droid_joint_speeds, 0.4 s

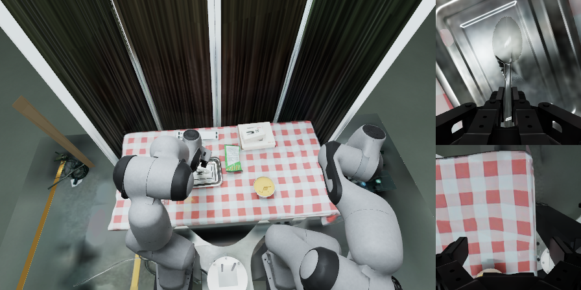R joints -13 -38 -20 -152 -14 113 22, 280 -450 288, -3 0 -100, -100 0 3, 85. L joints -20 9 10 -147 3 157 48, 441 174 58, 1 4 -100, -96 28 0, 7. Camera -146 34 1246, 52 1 -85, 0 -100 -1

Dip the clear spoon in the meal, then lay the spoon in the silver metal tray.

[0.00, 0.00, 0.00, 0.00, 0.00, 0.00, 0.00, 0.00, 0.00, 0.10, 0.00, 0.00, -0.01, 0.09, 0.01, 1.00]
